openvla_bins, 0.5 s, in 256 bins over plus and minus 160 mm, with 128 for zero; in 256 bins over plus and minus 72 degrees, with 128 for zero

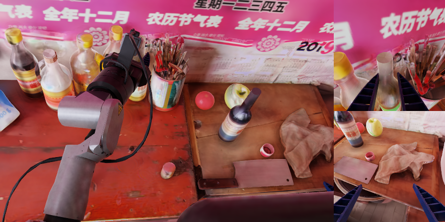R 477 187 847, -48 -34 81, 87 -29 40, 102. L -74 -155 843, 29 -58 76, 93 37 -7, 34. Camera 825, 16 -53 -83

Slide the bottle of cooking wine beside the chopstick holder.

128 128 128 128 128 128 255 128 128 128 128 128 128 0
